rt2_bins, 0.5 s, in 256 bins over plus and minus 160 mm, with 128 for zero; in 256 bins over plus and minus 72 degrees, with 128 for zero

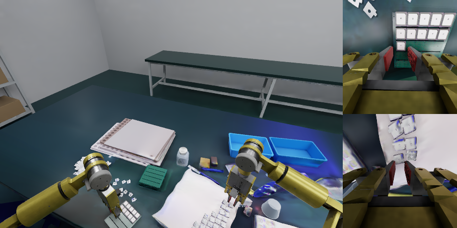R 464 -284 52, 0 0 -100, 68 74 0, 20. L 432 261 24, 1 -1 -100, -64 -77 0, 32. Base. Camera 55 2 809, 83 0 -55, 0 -100 0

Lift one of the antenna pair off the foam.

0 134 123 130 128 128 128 213 127 129 155 129 128 128 150 128 128 128
